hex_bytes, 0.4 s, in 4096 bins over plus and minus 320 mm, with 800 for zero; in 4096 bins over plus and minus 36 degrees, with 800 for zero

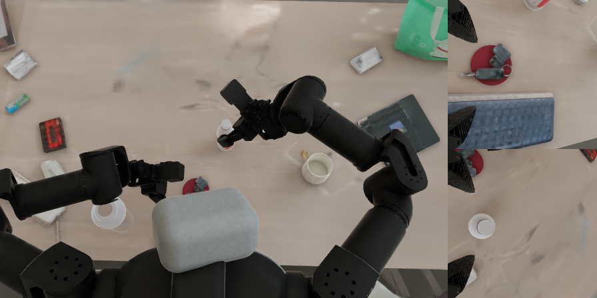R 21 1079 468, -38 87 32, 64 -1 77, 92. L -126 1202 298, 50 87 -1, -2 0 -100, 92. Camera 1274, 0 94 34, 100 0 0

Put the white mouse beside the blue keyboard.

81B8257FB7DE837833009800800800800800800000
